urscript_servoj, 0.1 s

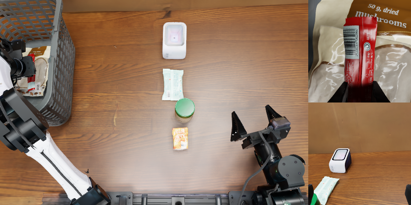R joints 8 1 0 -3 -5 8, 241 -202 203, 97 22 -3, 22 -96 -16, 101. L joints 35 137 115 -48 10 22, 463 540 72, 38 6 -92, 19 -98 1, 23. Camera 24 34 915, 34 5 -94, 0 -100 -5
servoj([0.1321, 0.0096, -0.0008, -0.0438, -0.0944, 0.1313]) # right
rq_move(1) # right
servoj([0.6173, 2.3844, 2.0117, -0.8449, 0.1714, 0.3864]) # left
rq_move(198) # left

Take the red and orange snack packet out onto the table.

servoj([0.6067, 2.3224, 2.0780, -0.9481, 0.1654, 0.3790]) # left
rq_move(211) # left
